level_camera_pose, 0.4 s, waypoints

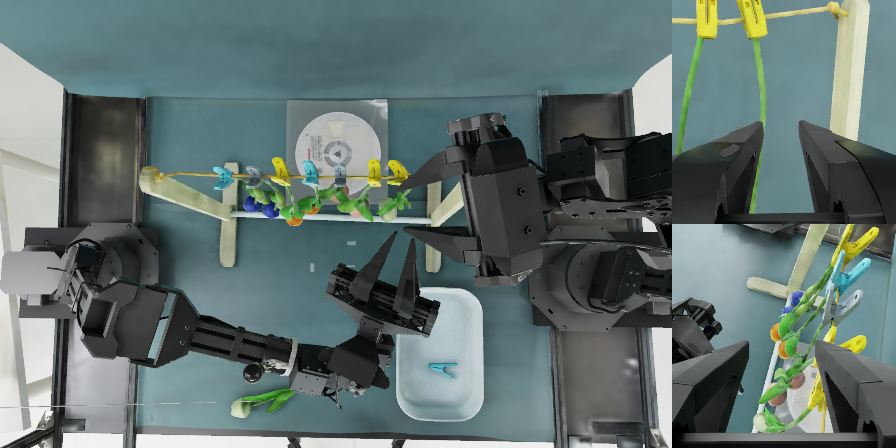R 62 470 64, -79 62 -4, -20 -19 96, 36. L 62 612 32, 28 -42 87, 92 -14 -36, 19. Camera 975, -3 99 10, 100 3 0
R515618266421562496480481596036 L516653258528458587592486464019

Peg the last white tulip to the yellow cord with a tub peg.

R520626245430569480441460570037 L516670254538488592593501462021
